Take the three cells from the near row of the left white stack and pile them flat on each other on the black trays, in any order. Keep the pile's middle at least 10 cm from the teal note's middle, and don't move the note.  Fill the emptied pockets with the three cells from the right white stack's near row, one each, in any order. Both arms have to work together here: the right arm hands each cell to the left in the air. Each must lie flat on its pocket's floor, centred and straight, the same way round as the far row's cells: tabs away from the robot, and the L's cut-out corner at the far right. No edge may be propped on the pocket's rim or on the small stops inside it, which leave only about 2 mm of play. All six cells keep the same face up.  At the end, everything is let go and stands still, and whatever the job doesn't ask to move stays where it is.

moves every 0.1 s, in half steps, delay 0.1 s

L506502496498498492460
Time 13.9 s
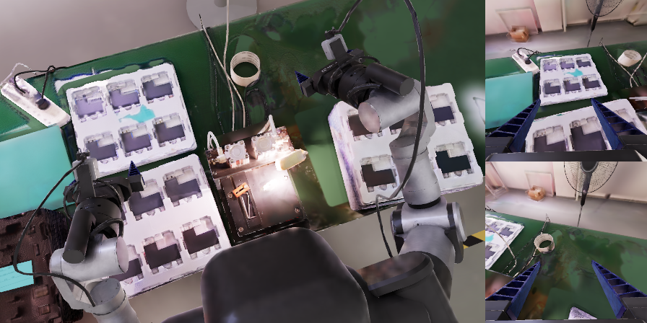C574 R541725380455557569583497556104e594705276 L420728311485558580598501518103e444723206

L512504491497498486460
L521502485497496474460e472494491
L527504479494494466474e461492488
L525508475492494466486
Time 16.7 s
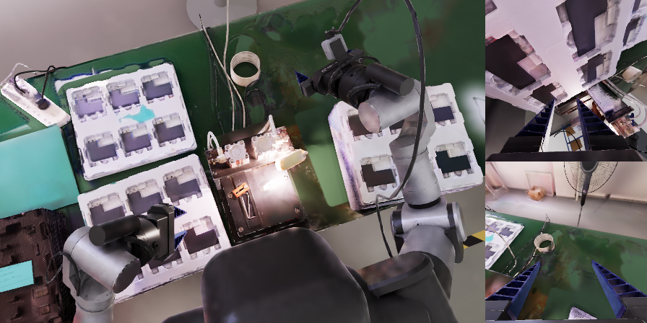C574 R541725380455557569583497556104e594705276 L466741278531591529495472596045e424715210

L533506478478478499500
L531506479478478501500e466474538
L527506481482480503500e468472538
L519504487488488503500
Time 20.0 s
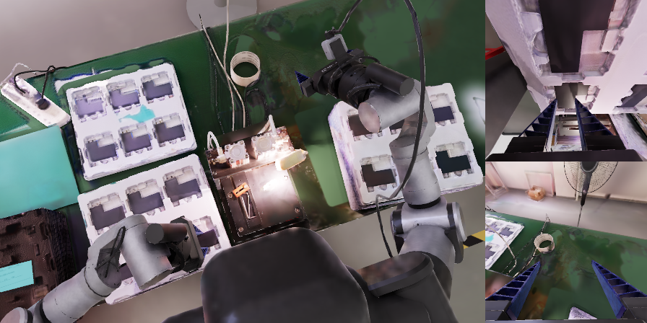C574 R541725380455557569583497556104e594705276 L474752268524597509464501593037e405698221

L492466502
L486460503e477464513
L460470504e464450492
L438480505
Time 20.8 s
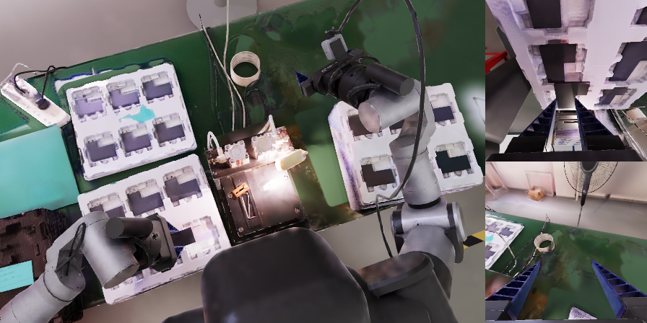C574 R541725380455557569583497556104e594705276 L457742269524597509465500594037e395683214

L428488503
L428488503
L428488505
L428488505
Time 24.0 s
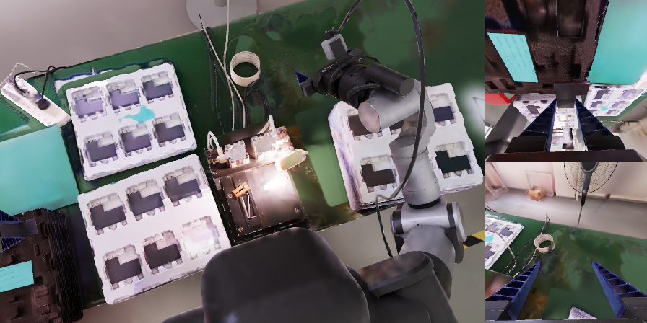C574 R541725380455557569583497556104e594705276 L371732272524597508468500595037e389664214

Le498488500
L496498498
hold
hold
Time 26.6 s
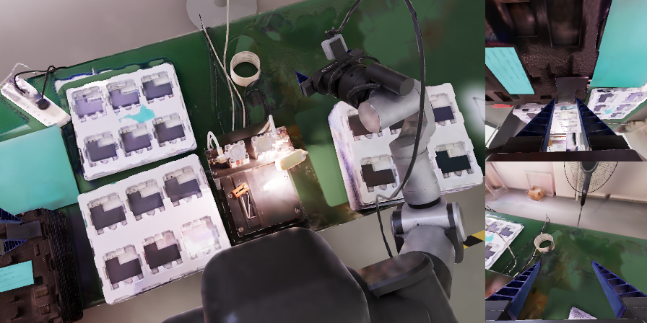C574 R541725380455557569583497556104e594705276 L370738272525597507472500596044e390665217

L548496490e492476456
L546498490e494472464
L559500487
L565500487
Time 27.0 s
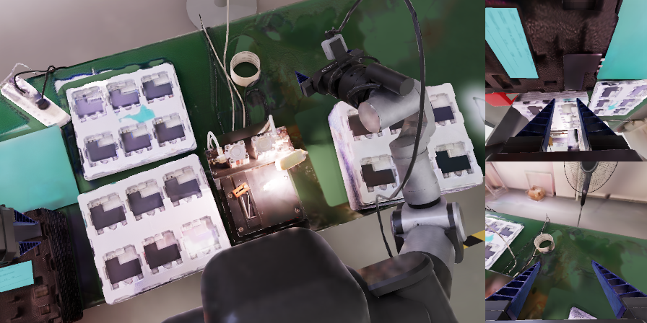C574 R541725380455557569583497556104e594705276 L381736271525597507471500596044e388660208

L565500487
L570502489
L565504487500500498500
L565504487
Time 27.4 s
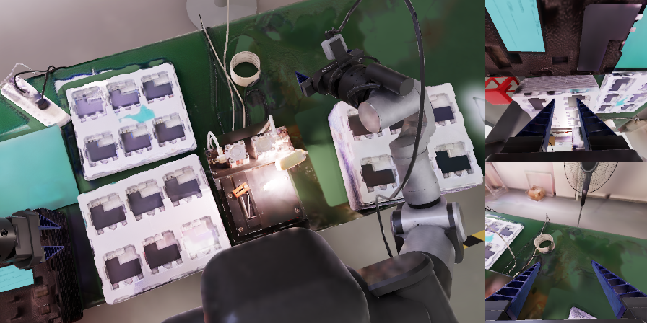C574 R541725380455557569583497556104e594705276 L394737269525597507471500596044e388655201

L569506487500498500500
L568506489
L565508487
L570508489500498500500
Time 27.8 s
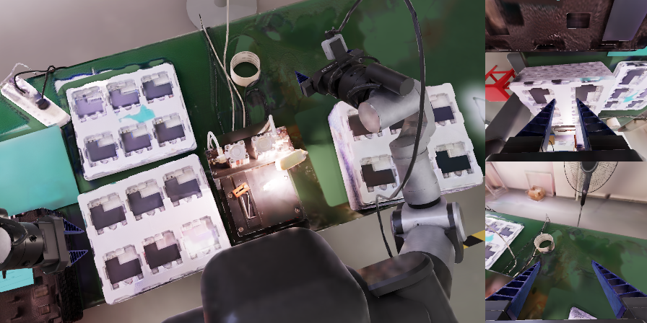C574 R541725380455557569583497556104e594705276 L407738266525597508470500595044e389651198

L565508487
L565510485
L569510487500498500500e500514494
L567508487
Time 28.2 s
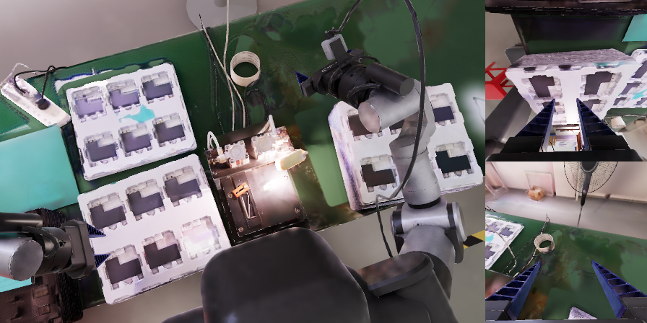C574 R541725380455557569583497556104e594705276 L420740264524597508468500595044e389651197

L570508489500500498500
L572508489500498500500
L568506489
L559506487500500498500
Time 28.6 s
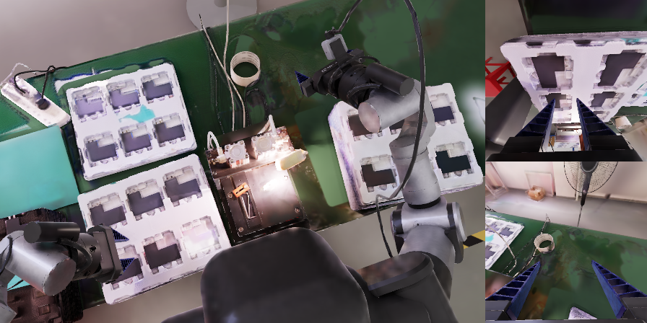C574 R541725380455557569583497556104e594705276 L434742262524597509465500594044e389655198

L552506490
L546504490
L536502494
L530502495502500500500
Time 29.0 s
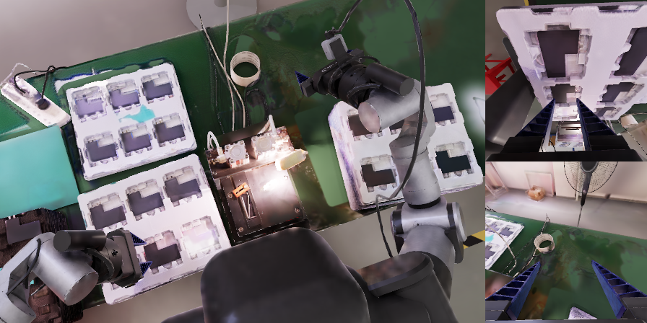C574 R541725380455557569583497556104e594705276 L444743260524597509465500594044e389661200

L520502497
L518500495
L514500497
L516500495
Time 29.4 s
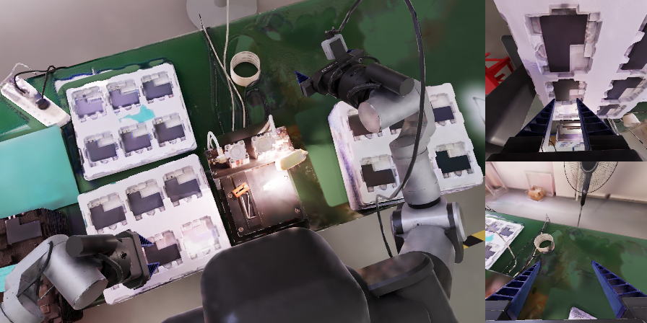C574 R541725380455557569583497556104e594705276 L447744260524597510464500593044e389663201

L516502495500498498500
L516502497
L514502497e502520504
L510500498
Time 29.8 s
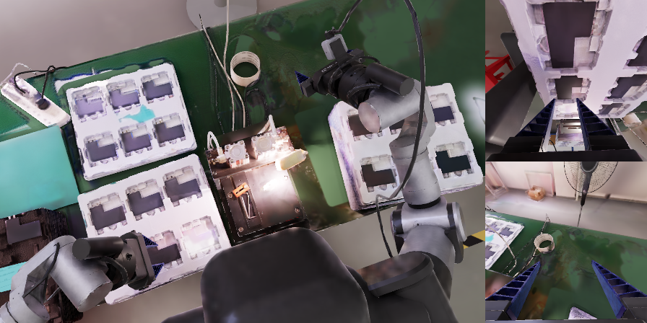C574 R541725380455557569583497556104e594705276 L449744260524596510464500593044e389665201

L506498498
hold
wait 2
L504514500
L506528500498500502500
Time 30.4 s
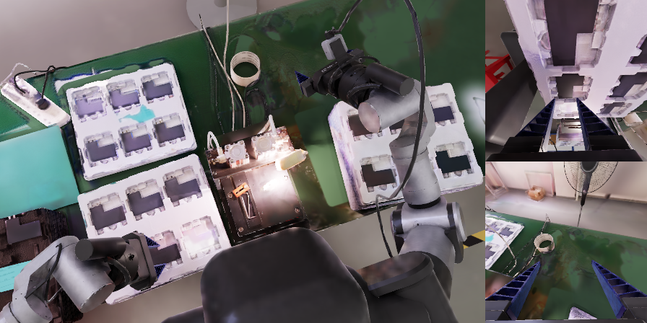C574 R541725380455557569583497556104e594705276 L450744260525596510464499593044e389667201

L506532496
L502528500
L500522500
L502516500
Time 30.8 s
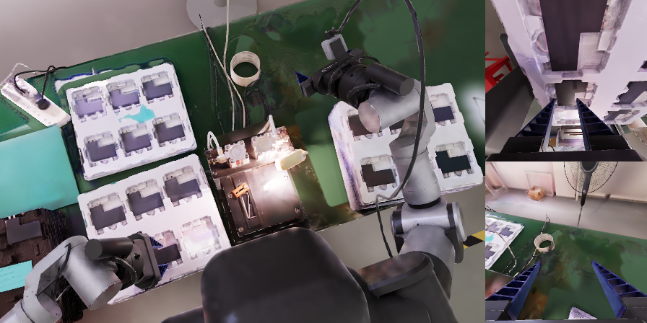C574 R541725380455557569583497556104e594705276 L451750259524597509464500593044e390672202

L500508500500500500478
L500502500500500500477
L500500500500500500485
L500500500500500500485
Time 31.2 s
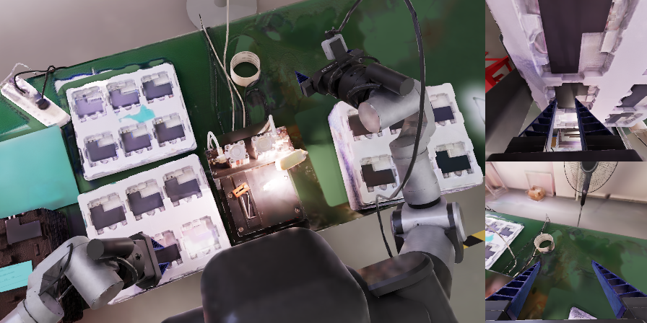C574 R541725380455557569583497556104e594705276 L451751259524597509464500593038e391673202

L500500500500500500485
L500490500
L500480500
L496468502
L490462502
L464470510
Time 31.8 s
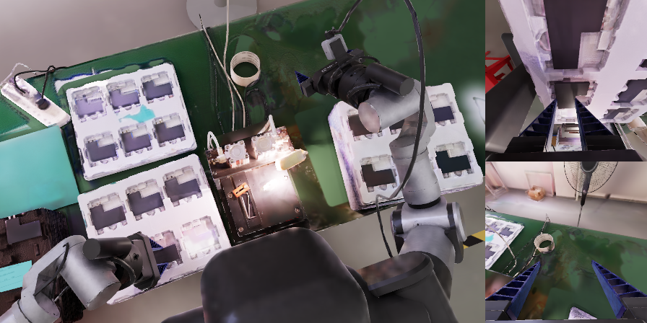C574 R541725380455557569583497556104e594705276 L451747259524597508464501593038e390670202

L441478515
L443486515
L443488515
L437486513
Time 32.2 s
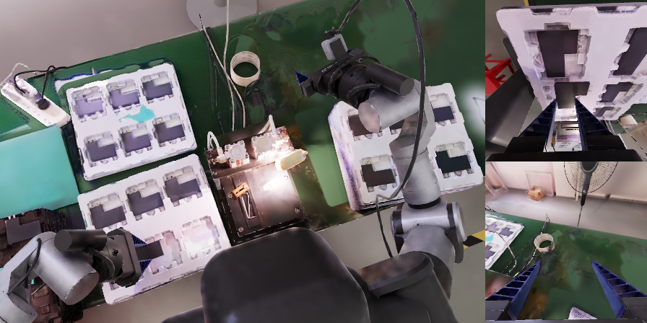C574 R541725380455557569583497556104e594705276 L441743261524597509465500594038e389661199

L429486515
L431486515e501482486
L429486517e501490488
L433486515
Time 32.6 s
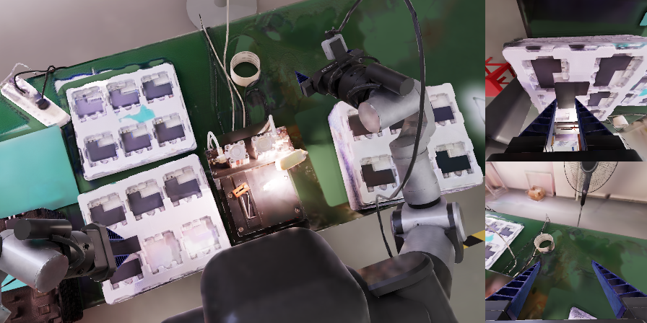C574 R541725380455557569583497556104e594705276 L428740264524597509465500594038e389655197

L431486513
L429486513
L431486513
L433488515500500500490
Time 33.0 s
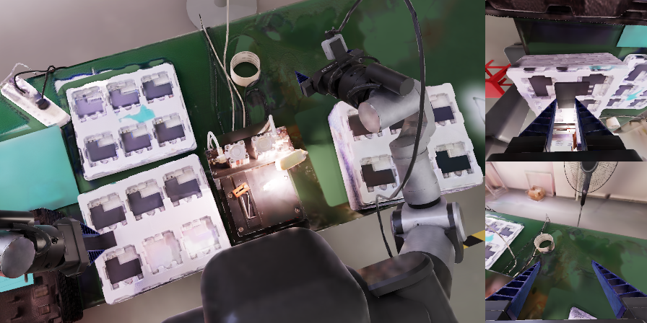C574 R541725380455557569583497556104e594705276 L412737266524597509465500593038e389654197

L429490517
L433492517502500500490
L433492517502502500490
L431494515500504498490
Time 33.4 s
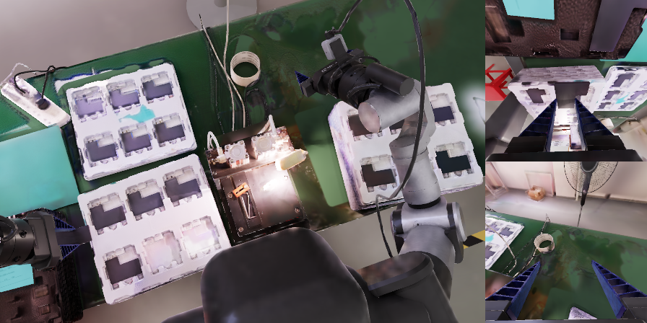C574 R541725380455557569583497556104e594705276 L400735269524597509467500594038e388656199

L433496517
L439498517500502500490
L449498512
L459498512
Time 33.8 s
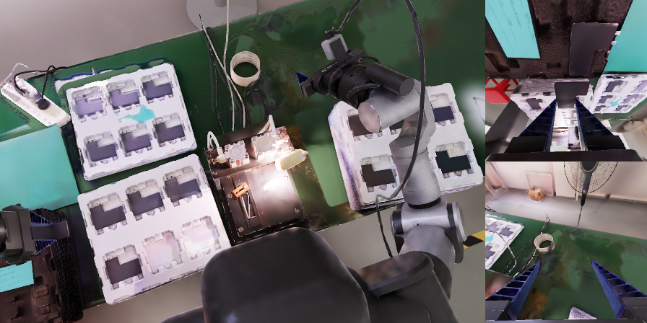C574 R541725380455557569583497556104e594705276 L387735272524597508470500595038e388661205

L466498510500502500490
L472498507
L482498505
L486498503
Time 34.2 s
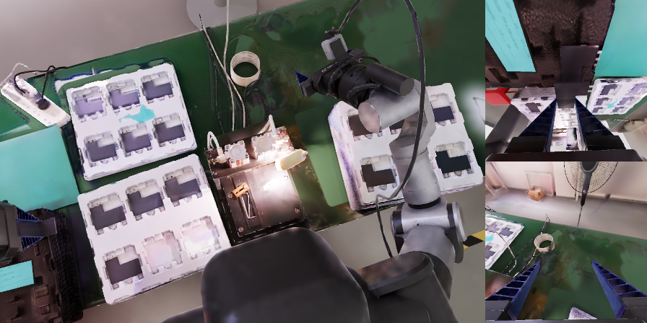C574 R541725380455557569583497556104e594705276 L380734273524597507471500596038e389663210

L486500503
L486500505
L488500505500502500490
L488498505
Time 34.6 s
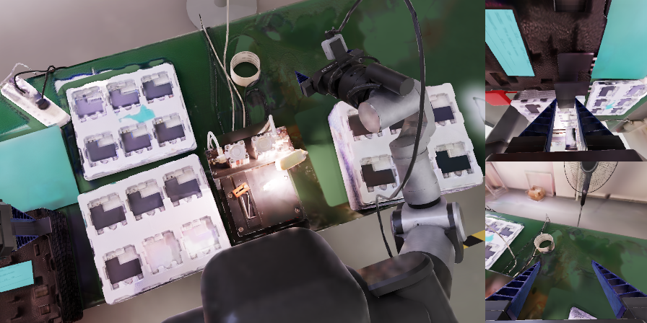C574 R541725380455557569583497556104e594705276 L377735274524597507472500596038e389664212

L486498503
L490500502
hold
Le498490500
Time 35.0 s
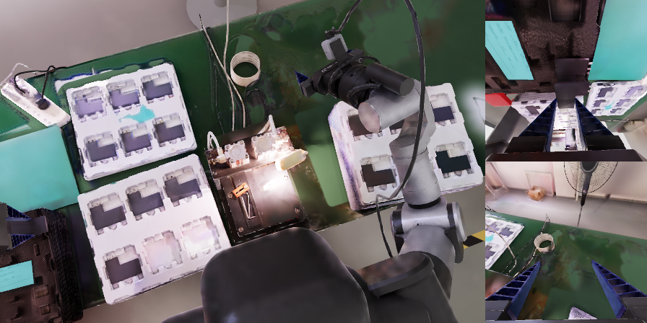C574 R541725380455557569583497556104e594705276 L375734274524597507472500596038e389664214

Le498488500
L496498500
hold
hold
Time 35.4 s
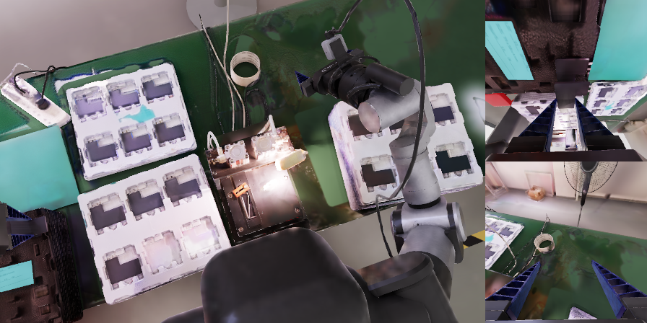C574 R541725380455557569583497556104e594705276 L375734274524597507472500596038e389663214

hold
hold
hold
hold
R506502492494502504460 L484506495
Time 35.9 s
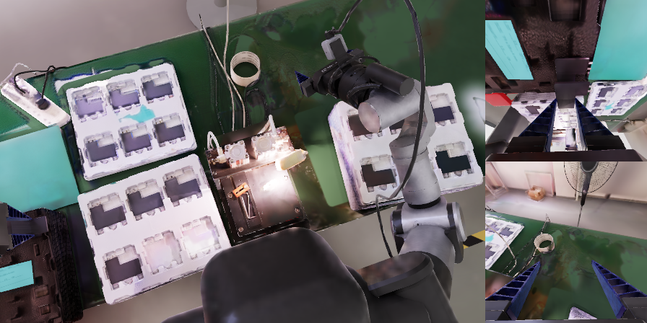C574 R541725380455557569583497556104e594705276 L376735274525597507472500596038e389663215

R511502485488506509460 L465514490
R525504475481510513460 L467524488
R530504465475512517475 L476526491
R536504462473514517487 L488522497
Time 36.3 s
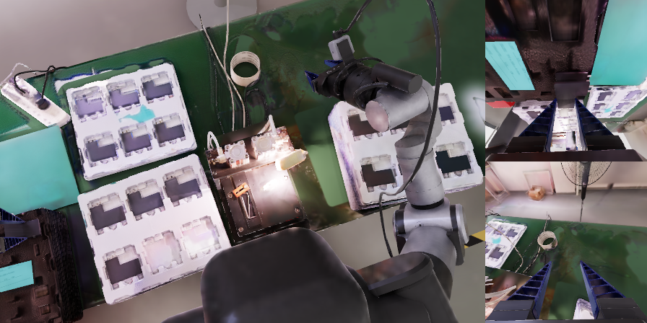C574 R544726376453560565585510552054e595704275 L370738272524597507472500596038e389664217

R536504462471514519500 L498518498
R536504462471514517500 L502510500500502500514
R538506462471516515500 L502506498500502498507
R536506462471518515500
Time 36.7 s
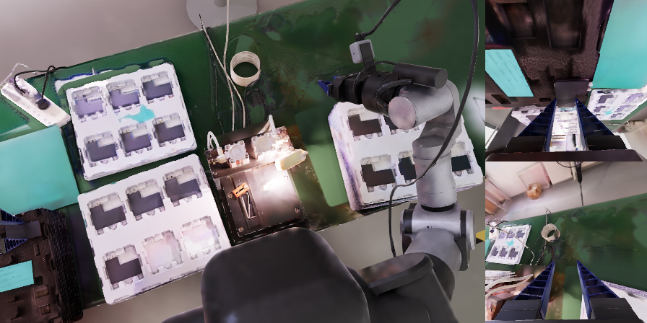C574 R550726367451567556587532538046e598703274 L369740272525597507472500596043e390665218

R536508462471518513500
R536508462469516513500 L504484500
R536506462469518513500 L506468498e493474488
R536506464471520511500 L529472489e490464454
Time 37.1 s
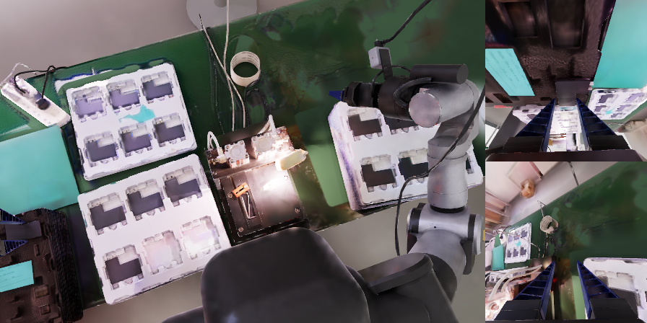C574 R557728359450573546586548518046e601702273 L369739272526596507472500596044e390665217

R532506462472520507500 L553486477
R521504477482512503500e532478491 L547500478
R519502481486510503500e535474488 L547500480
R525510473480514505500 L561500477
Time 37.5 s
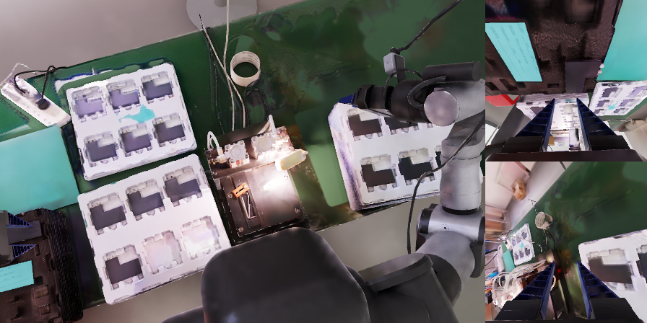C574 R563728353451578539584554498046e605699272 L378735269525596508471500596044e388657207

R523510471478514505500 L563500473
R525504475480514503500 L563504471
R525504473480514505500e533470488 L567508471500500500500
R523504475480514505500e537466484 L563508473
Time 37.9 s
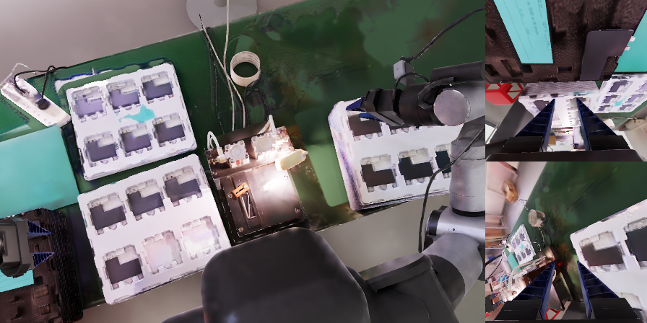C574 R567729347450581532580557481046e609696270 L391735264525597508471499596044e389648199

R527510473480516499500 L563510471498498500500
R523508471480518499500 L567514473
R523506473482516501500 L565514471498498498500
R523504475482514501500e529466487 L563516471
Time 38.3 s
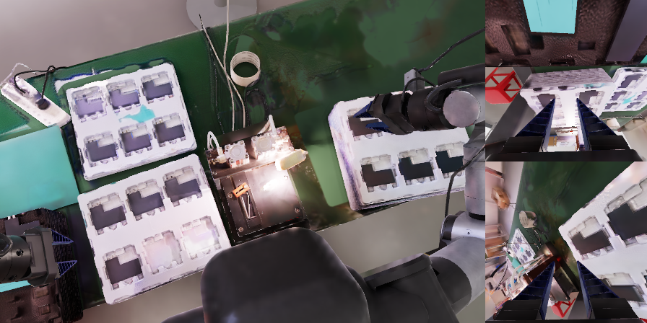C574 R571731342453585526577553465046e614691268 L402737260524597509469499595044e391639196

R525504473480516501500e535458484 L565518471498496500500
R527508473482516497500 L563518471
R523508471480518499500 L563516471498498498500
R523506469480518499500 L565518471498496498500
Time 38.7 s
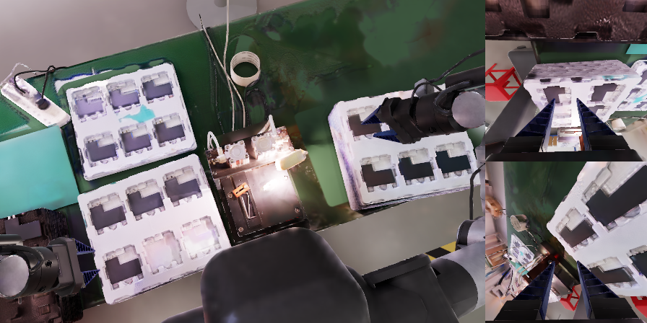C574 R575731336456587520572548449046e618686265 L414740255524597509467499594044e392633196

R523504475484516499500e523466487 L559516473
R525504471482520497500e527458483 L549512478500498500500
R534510462476524493500 L539510484
R532510458474526493500 L525506487
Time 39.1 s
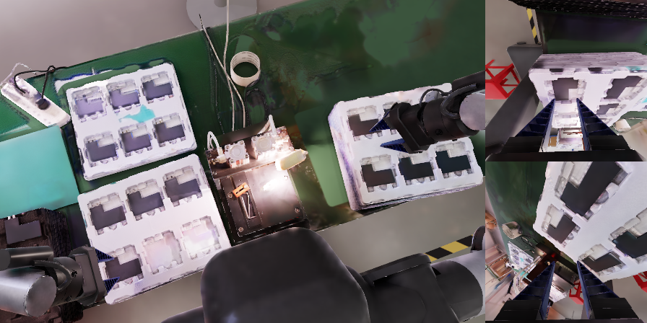C574 R580732330460590514564538433046e622680262 L425743251523597510464499593044e393632196

R532506460476526495500 L512502495
R532504460478526493500e521462479
R532506460478528491500e523454479
R532508460480526491500
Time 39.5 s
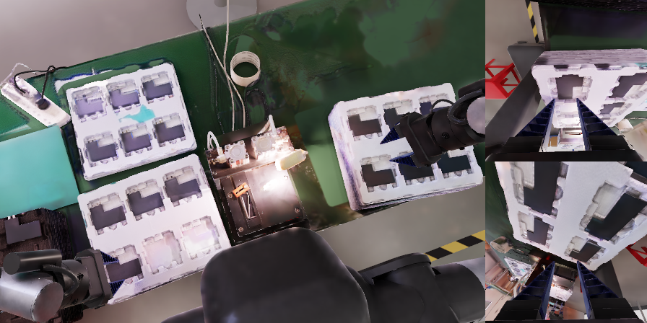C574 R587733322465594505549522416046e625676259 L427744250524597510464499593044e393632196

R526508465484524491500
R519502477490516492500
R515502481492512494500e510468492
R515502481490512496500e510464492
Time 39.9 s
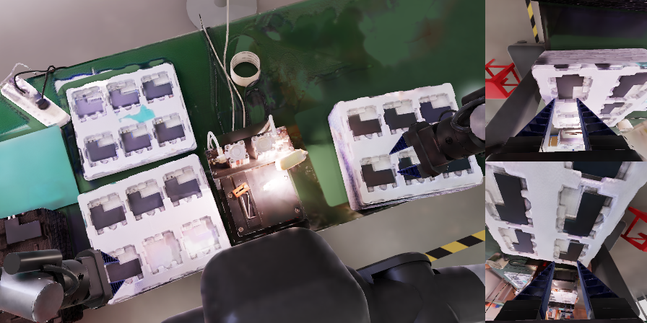C574 R591734316471596500536511407046e627671256 L427744250524597510464500593044e393632196

R517504481490510494500
R513504485492510496500
R509502488494508496500
R506502492
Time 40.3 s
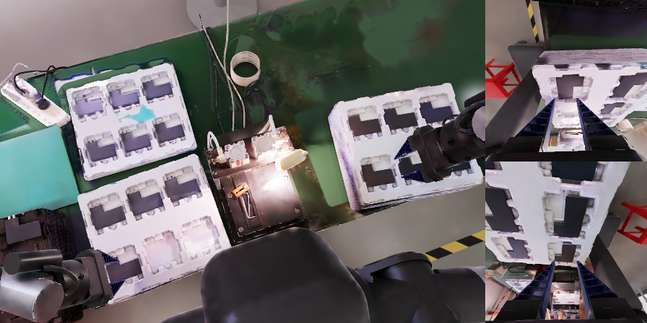C574 R594735313473596496529504405046e628667255 L427744250524597509464500593044e393632196

R506500492498504498500e504480496
R508500492496508498500e506478496
R512502489494508496500
R506502494
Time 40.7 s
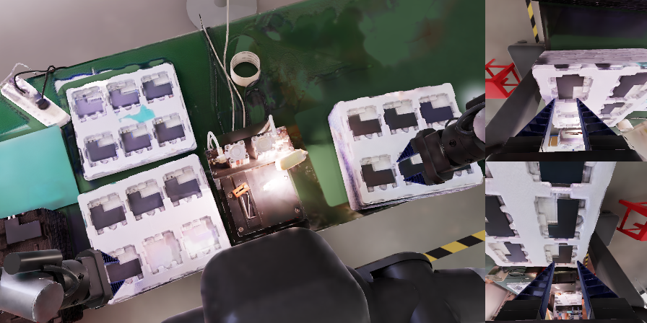C574 R595735311474596494525501403046e629664254 L427744250524597509464500593044e393632196

R504500496
hold
hold
hold
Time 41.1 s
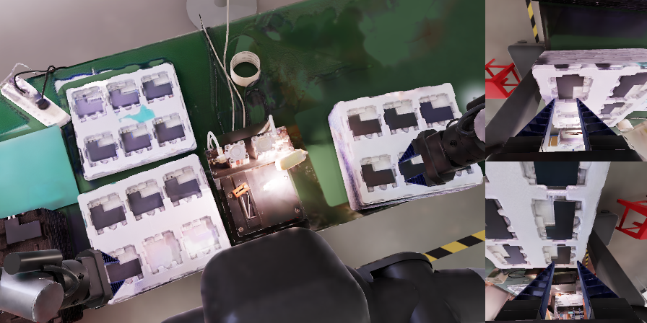C574 R596735311475597494524500403046e629664254 L427744250524597509464500593044e393633196

hold
R494518500500504500500 L504510500
R488536503500506500500 L510522502
R484546501500506500500 L510524502
R484544501500506500500 L506520502
R490536500 L498520500
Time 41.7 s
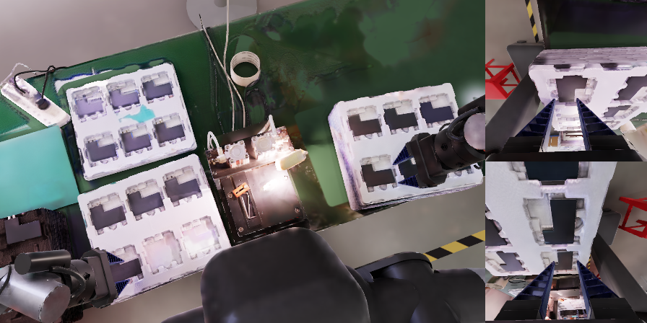C574 R594742311475597495520500402046e629666254 L429748250524597509465500594044e391638195

R494528500 L498518500
R498520502 L496514500
R498514500 L498510500
R500506502500500502477 L496506500500498500478
